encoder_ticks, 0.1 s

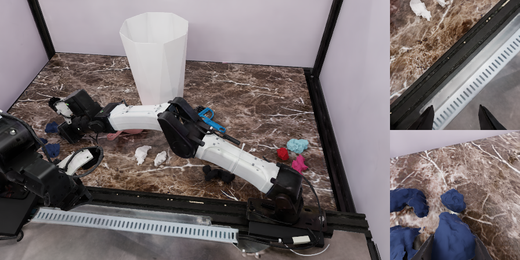R joints 76 166 146 -13 3 3, 232 292 33, 30 78 -54, 93 -37 -1, 43. L joints -115 87 58 -52 -28 -69, -50 110 109, 36 -33 -87, -69 -72 -2, 52. Camera -486 -221 767, 72 9 -69, 12 -99 0
2908,3938,3704,1901,2078,2077,43,738,3040,2712,1451,1725,1262,52

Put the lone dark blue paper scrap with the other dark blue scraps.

2904,3991,3793,1860,2070,2062,36,738,3040,2712,1451,1725,1262,52
